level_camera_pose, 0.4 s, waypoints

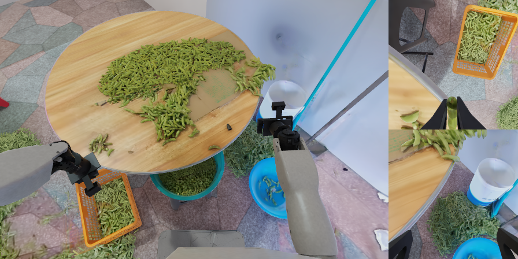R 341 707 440, 8 60 80, 99 -14 0, 89. L -370 733 205, 4 100 3, -80 5 -60, 11. Base. Camera 795, 1 88 48, 100 -1 0
R585677360508560580599486500089 L407683301504600503420505440011 B500500500

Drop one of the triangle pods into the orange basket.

L377684288501600502425502434008
